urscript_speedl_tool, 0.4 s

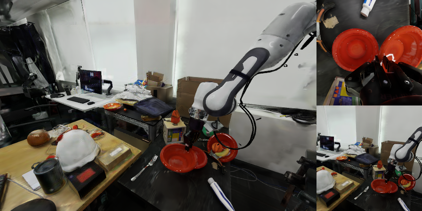R 164 427 487, -20 96 -17, -73 -26 -63, 18. Camera 565, 0 36 93, 100 -1 0

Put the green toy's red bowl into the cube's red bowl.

speedl(in_tool([-0.014, -0.145, -0.026, -0.03, 0.00, 0.00]), a=5)
rq_move(255)
